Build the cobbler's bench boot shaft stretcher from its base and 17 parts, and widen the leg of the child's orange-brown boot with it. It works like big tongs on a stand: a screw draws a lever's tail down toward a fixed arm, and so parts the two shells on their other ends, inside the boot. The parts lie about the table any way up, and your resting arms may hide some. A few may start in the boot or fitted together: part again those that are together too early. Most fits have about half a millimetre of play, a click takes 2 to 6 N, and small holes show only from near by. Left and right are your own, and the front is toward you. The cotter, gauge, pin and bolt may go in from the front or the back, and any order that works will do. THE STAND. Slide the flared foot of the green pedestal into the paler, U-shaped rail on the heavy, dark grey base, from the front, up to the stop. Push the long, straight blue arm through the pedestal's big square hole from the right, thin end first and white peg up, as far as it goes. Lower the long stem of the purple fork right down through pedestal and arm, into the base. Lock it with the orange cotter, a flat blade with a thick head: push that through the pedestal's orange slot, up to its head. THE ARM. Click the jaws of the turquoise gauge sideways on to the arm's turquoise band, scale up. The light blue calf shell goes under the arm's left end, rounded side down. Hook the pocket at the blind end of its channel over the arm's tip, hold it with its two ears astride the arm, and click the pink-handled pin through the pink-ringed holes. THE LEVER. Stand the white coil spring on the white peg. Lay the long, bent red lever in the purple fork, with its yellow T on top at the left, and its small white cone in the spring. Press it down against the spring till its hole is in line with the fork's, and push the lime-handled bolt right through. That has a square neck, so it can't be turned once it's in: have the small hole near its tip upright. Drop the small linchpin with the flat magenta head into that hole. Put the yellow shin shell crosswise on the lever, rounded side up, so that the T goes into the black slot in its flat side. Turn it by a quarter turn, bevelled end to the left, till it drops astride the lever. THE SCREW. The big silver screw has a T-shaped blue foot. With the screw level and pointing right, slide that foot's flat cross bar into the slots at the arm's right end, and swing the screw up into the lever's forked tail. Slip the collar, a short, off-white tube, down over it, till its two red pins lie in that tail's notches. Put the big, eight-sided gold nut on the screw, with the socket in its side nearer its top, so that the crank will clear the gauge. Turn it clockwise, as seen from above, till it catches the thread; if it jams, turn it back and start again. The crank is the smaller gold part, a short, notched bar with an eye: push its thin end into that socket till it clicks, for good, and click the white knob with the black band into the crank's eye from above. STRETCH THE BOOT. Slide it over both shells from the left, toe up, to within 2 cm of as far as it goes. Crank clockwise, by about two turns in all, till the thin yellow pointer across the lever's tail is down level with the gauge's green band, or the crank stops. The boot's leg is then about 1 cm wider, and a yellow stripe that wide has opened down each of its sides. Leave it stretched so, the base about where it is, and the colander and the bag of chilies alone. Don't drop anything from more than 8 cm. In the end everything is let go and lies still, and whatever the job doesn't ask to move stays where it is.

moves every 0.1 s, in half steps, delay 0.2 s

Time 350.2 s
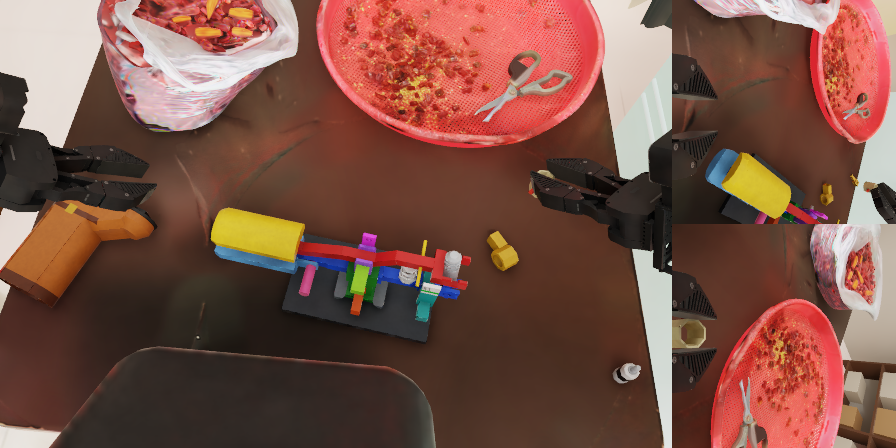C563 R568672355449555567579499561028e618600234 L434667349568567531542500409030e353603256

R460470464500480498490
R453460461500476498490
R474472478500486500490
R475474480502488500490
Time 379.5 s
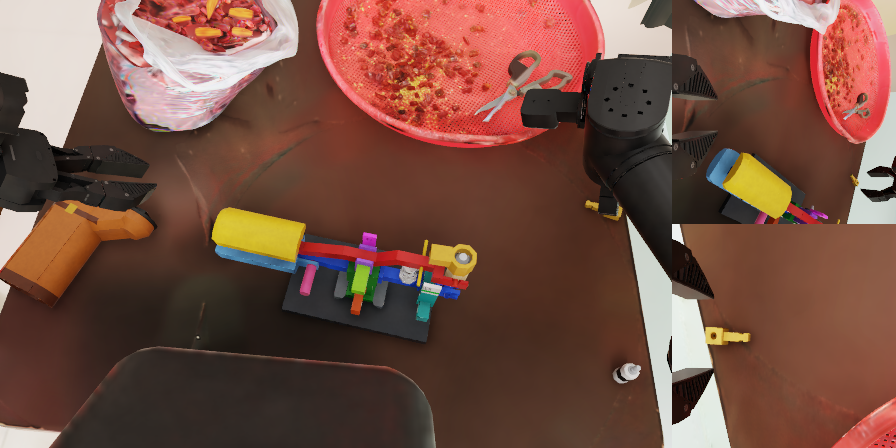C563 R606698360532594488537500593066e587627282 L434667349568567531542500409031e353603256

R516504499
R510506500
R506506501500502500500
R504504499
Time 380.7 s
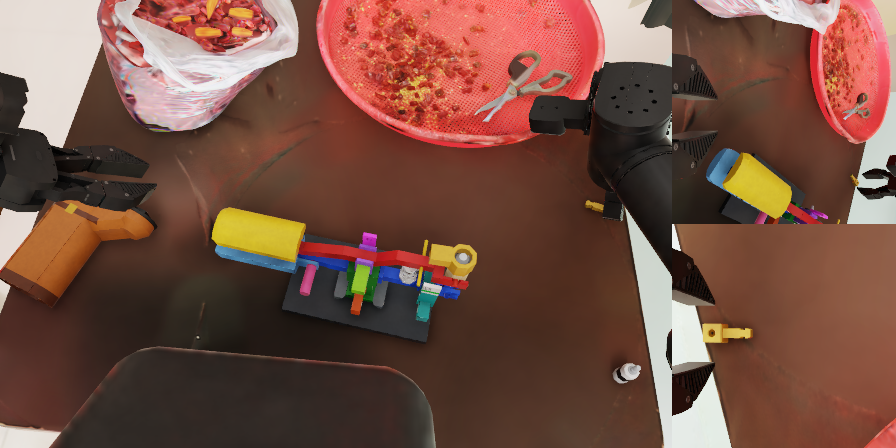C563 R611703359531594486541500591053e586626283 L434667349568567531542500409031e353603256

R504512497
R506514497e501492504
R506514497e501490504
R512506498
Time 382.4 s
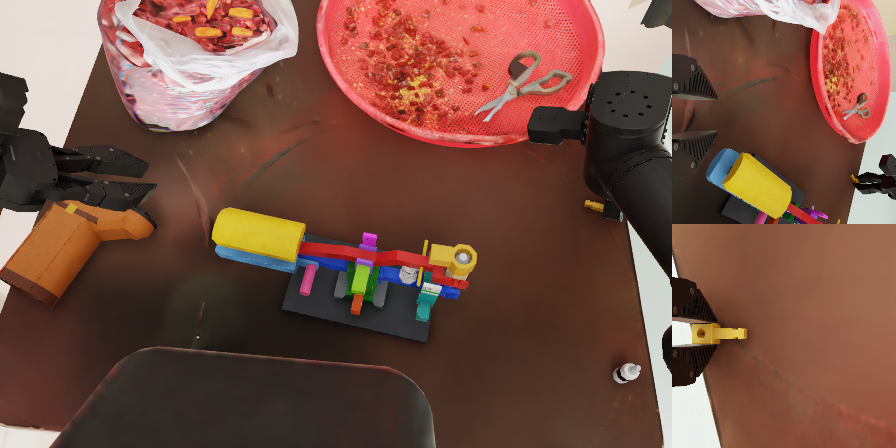C563 R612708359532594485542501591020e585625284 L434667349568567531542500409031e353603256

R502500500500500500490
hold
R497454496500496502490
R494408491500492502490
R487394484506480499490
R471404472506468501490
R467432471506462501490
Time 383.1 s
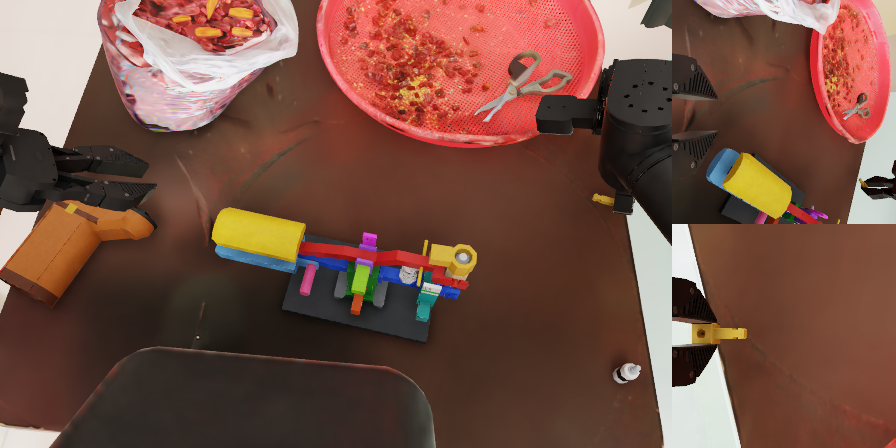C563 R611697357531594486537501593020e592622280 L434667349568567531542500409031e353603256

R468452479506462501490e551460449
R465472483504462501490e540462459
R468472489506462499490
R466478489506462499490
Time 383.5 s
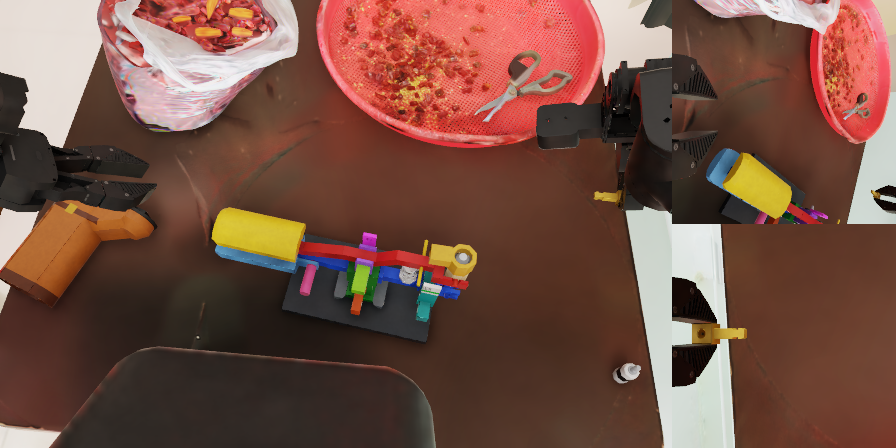C563 R605685352532595497516498599020e604615270 L434667349568567531542500409031e353603256

R466482489504462499490
R466484491504462499490
R464484491506464501490
R464486491506464501490
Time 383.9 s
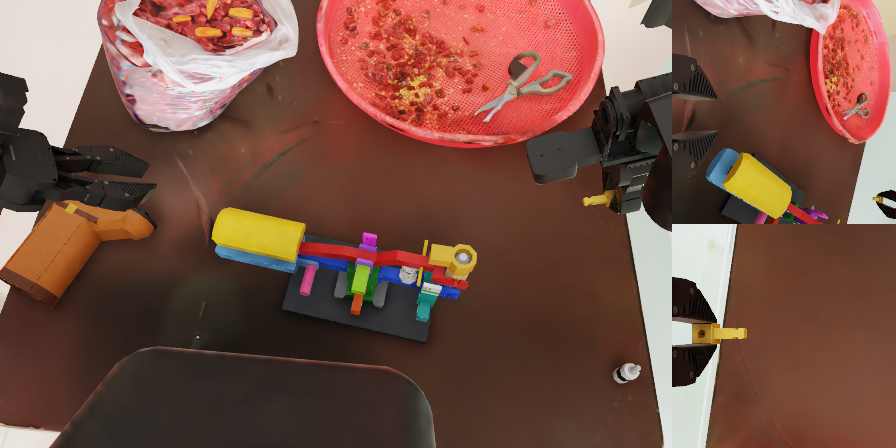C563 R597679350531594511484494599020e610610261 L434667349568567531542500409031e353603256

R466486491504462499490
R466488491504464497490
R465486493506464497490
R463486496506462497490
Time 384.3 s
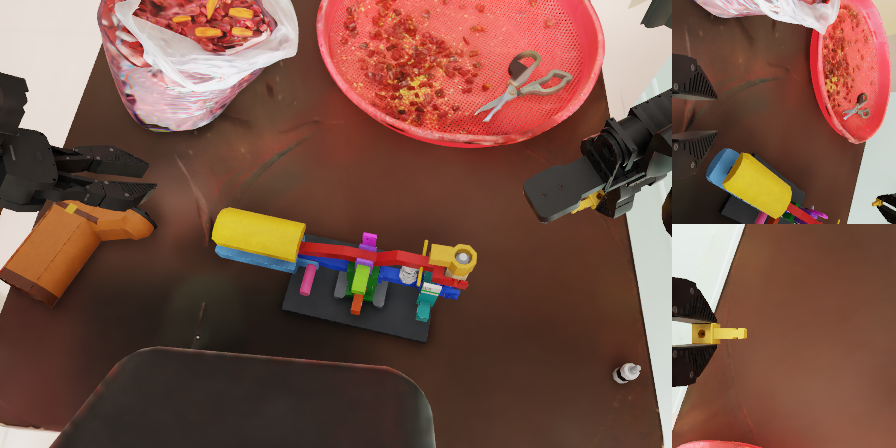C563 R590677348527594522458491590020e613607255 L434667349568567531542500409031e353603256

R465486495506462497490
R465486495506464497490
R465486495506464497490
R463486496506464497490
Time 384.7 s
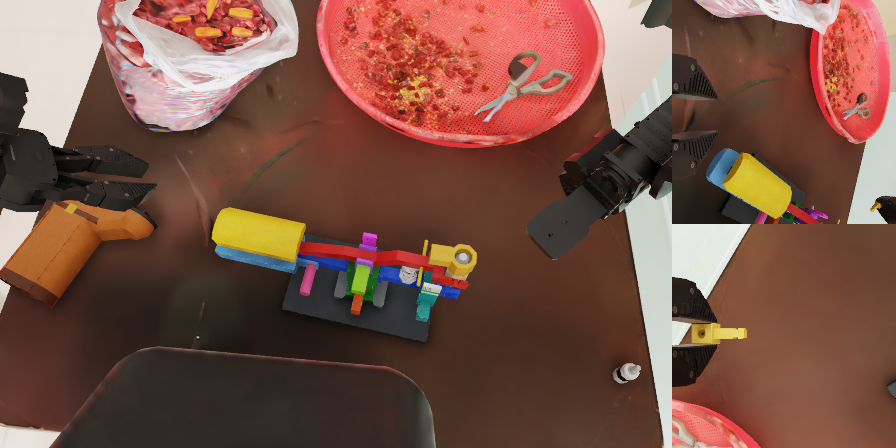C563 R582675347521592532435489575020e614605251 L434667349568567531542500409031e353603256

R465486495506464497490
R463488496505464495490
R463488496505464495490
R459486496505462495490
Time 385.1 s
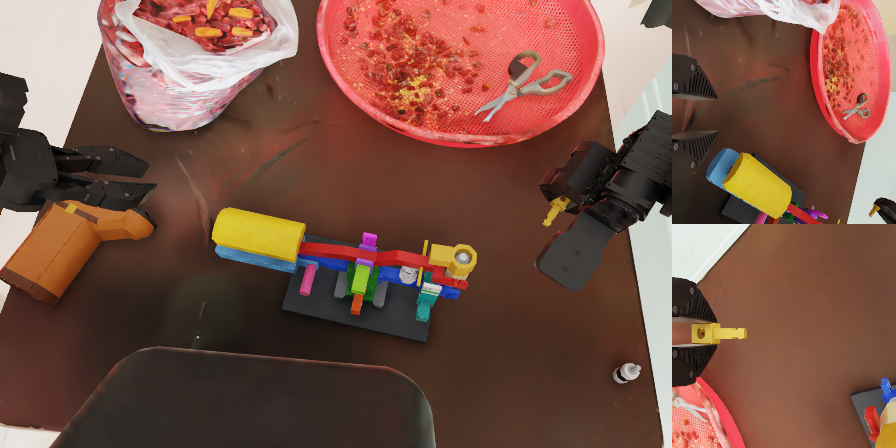C563 R574673346514591540417489554020e615603249 L434667349568567531542500409031e353603256

R461486496505464495490
R459486496505464495490
R455488497505462495490
R455488497503462495490
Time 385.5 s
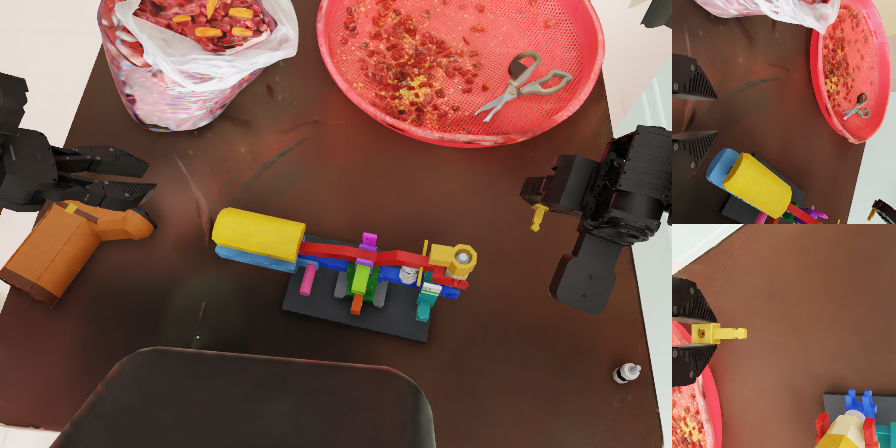C563 R567671344505589545405491530020e615602250 L434667349568567531542500409031e353603256

R457488499503464493490
R458486501505464493490
R453486497503462493490
R453486497503464493490
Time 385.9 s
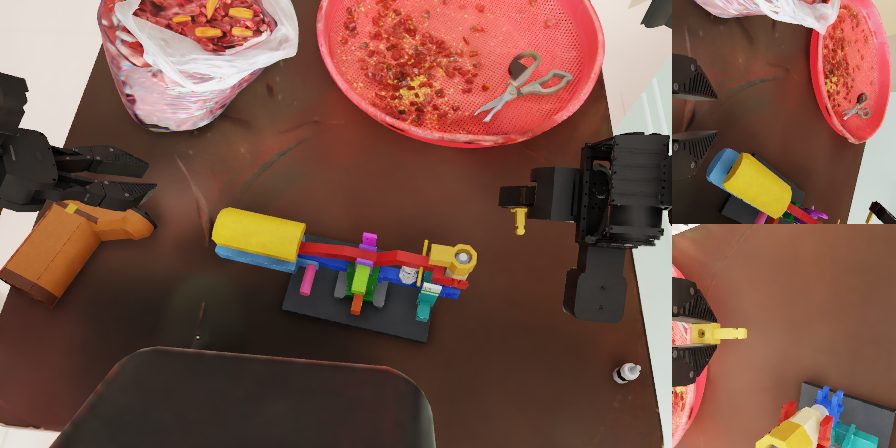C563 R558669343497588547400495502020e614602253 L434667349568567531542500409031e353603256

R451486500503464493490
R453488497501464494490e482512539
R451486498501464494490e478512542
R449490496499464494490
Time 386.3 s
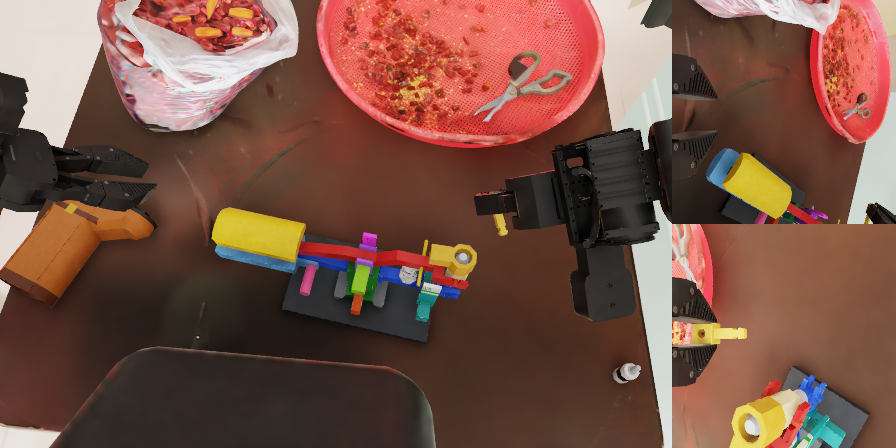C563 R549667342489588546403500475020e612603260 L434667349568567531542500409031e353603256

R448490494499464492490
R449486496501464492490
R447486496499462492490
R446486494497462492490
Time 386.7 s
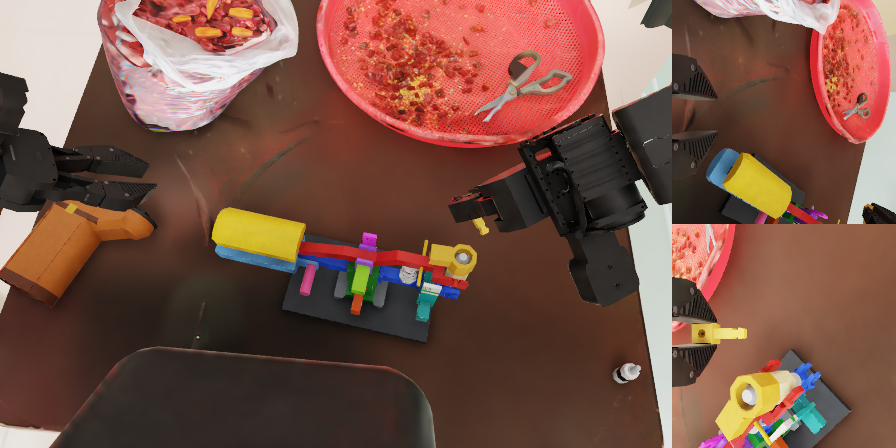C563 R540665340483589542412504454020e607604267 L434667349568567531542500409031e353603256

R444486495497464492490
R444488495497464494490
R444488493495464495490e459476547
R444488491495464493490e462456540
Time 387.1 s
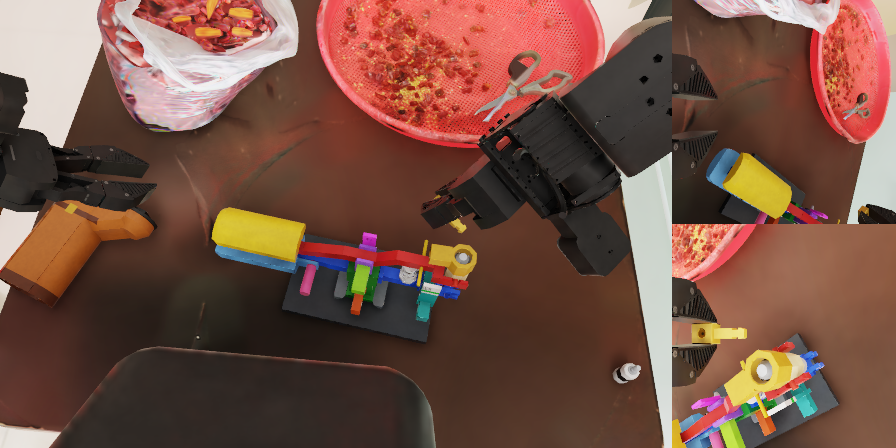C563 R529663338477592533430508429020e599602279 L434667349568567531542500409031e353603256

R448488490496464490490
R447490486495462493490
R447492484493462493490
R450496478493464493490
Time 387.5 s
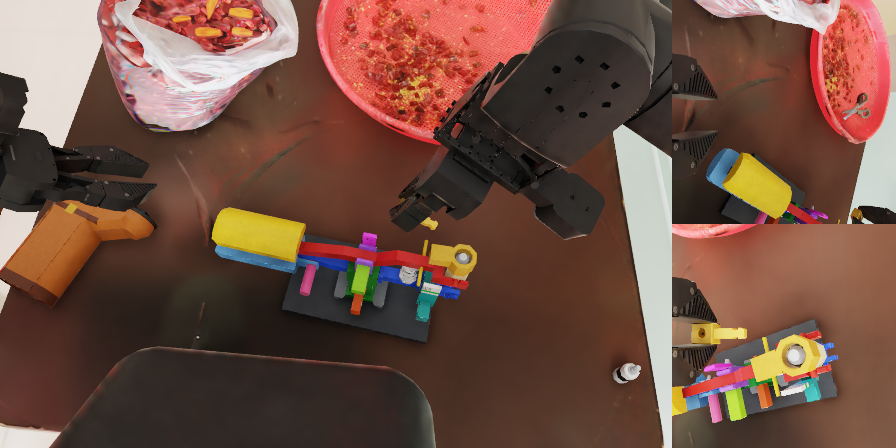C563 R518662336474594521451506413020e590596288 L434667349568567531542500409031e353603256

R453502473493468495490
R469502481495478497490e483452507
R495506481498486498490e503452493
R515508481499492496490
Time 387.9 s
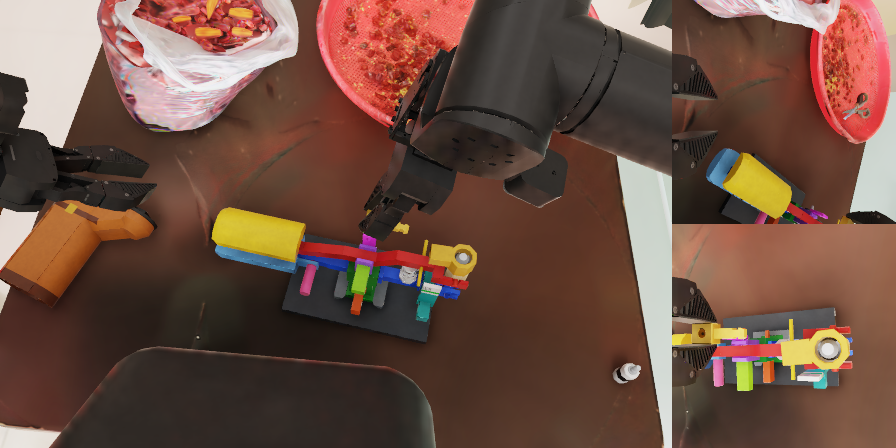C563 R508662331473596509473502404020e584591292 L434667349568567531542500409031e353603256

R517510481499494496490
R509508482498494498490
R508506487498494500490e510470488
R506504489e508464487
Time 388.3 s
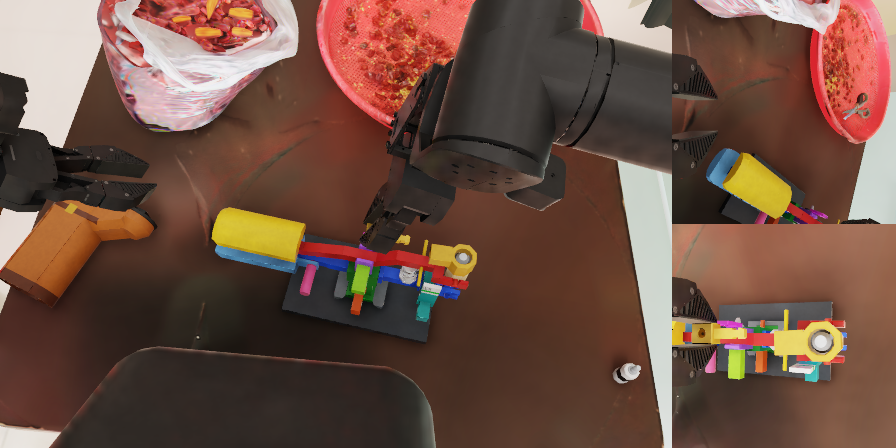C563 R509663327474596507479501402020e586585290 L434667349568567531542500409031e353603256

R513504492500498498490
R509504491500496498490
R506504489
R503502491
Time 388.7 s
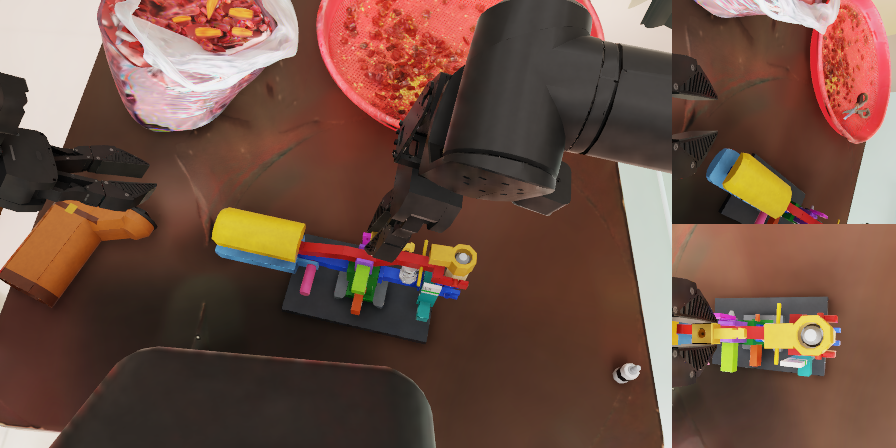C563 R510664325474596505482500402020e587581288 L434667349568567531542500409031e353603256

Re501482496
Re499482496
hold
hold
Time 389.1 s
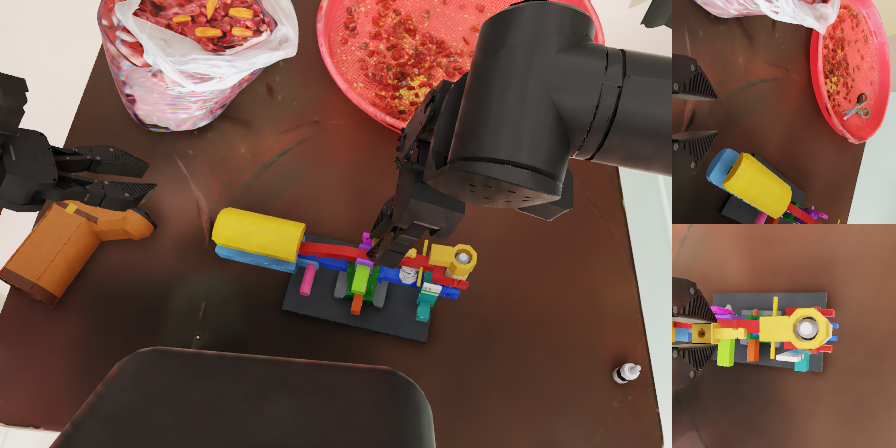C563 R511665324474596504483500401020e588580288 L434667349568567531542500409031e353603256

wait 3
R506502501
R510502500
R514502498
R514500498
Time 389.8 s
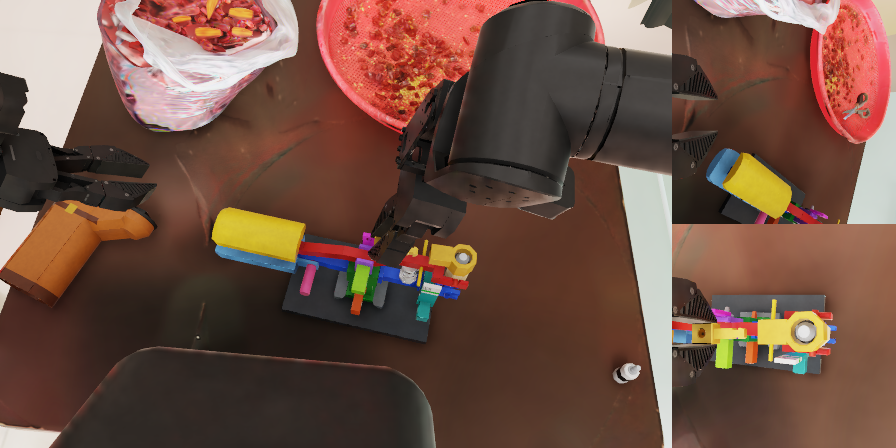C563 R512665324474596505483500401020e588579287 L434667349568567531542500409031e353603256

R512500498e505484491
R506500499e499484496
R506500501
R502500500
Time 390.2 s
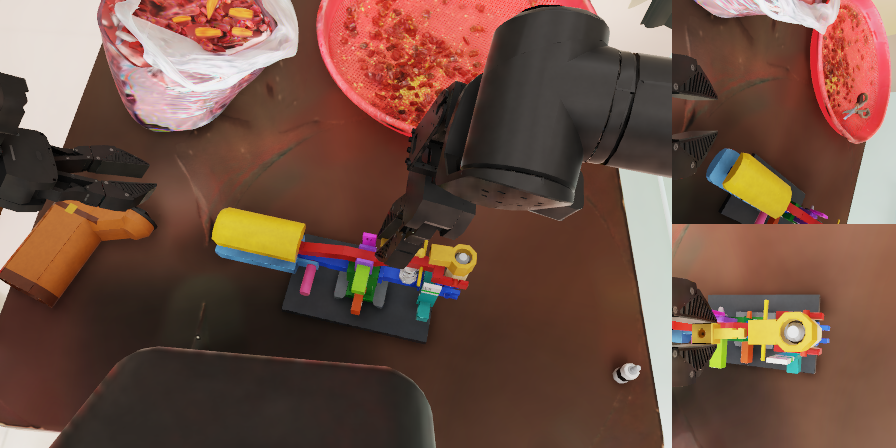C563 R514665324474596505483500401020e590578286 L434667349568567531542500409031e353603256

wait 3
R502500498
R506500497
R508500497
R510500498
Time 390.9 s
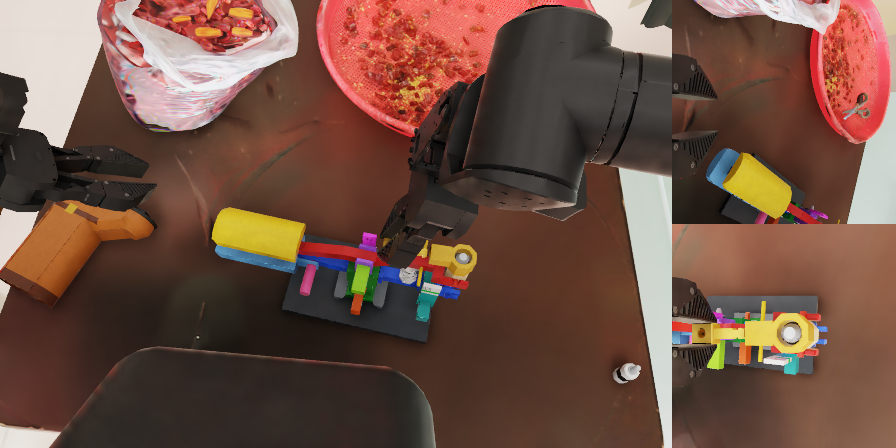C563 R514665324474596505483500401020e590577285 L434667349568567531542500409031e353603256

R510500498e501488494
R510500498e501486496
R510500500500500498490
R512502498
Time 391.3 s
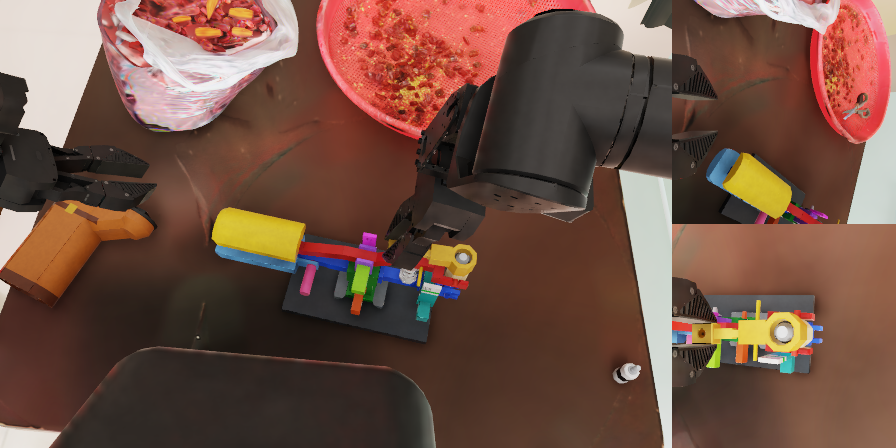C563 R516665323474596505483500401020e591576284 L434667349568567531542500409031e353603256

R512502498
R514500498
R514500498
R512500498
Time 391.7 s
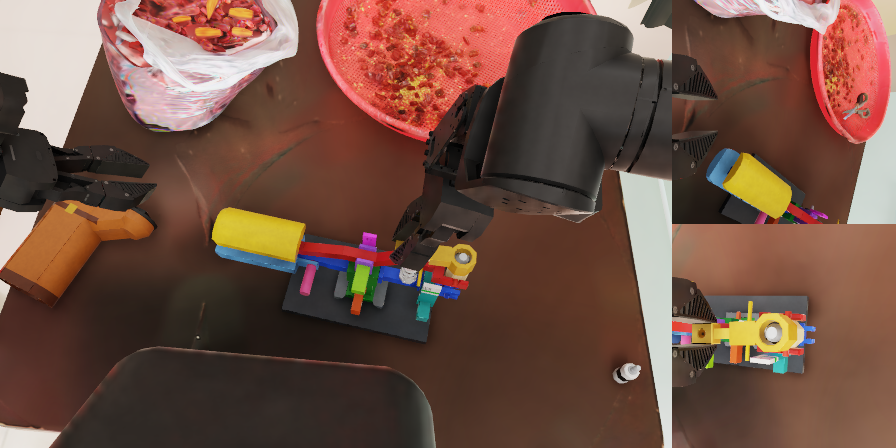C563 R518665323474597504483500401020e592575283 L434667349568567531542500409031e353603256

R510500498
R508500499
R508502497
R508502497
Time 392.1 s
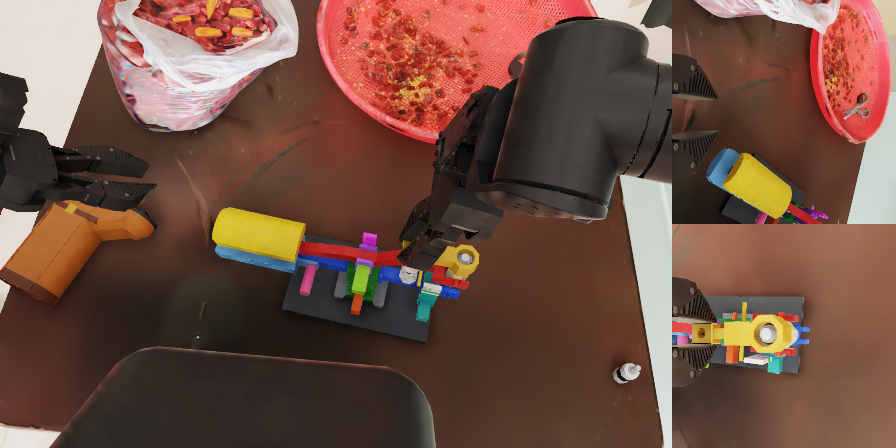C563 R520665323474596504483500401020e594575281 L434667349568567531542500409031e353603256

R508502499
R508502499
R510502498
R510502498
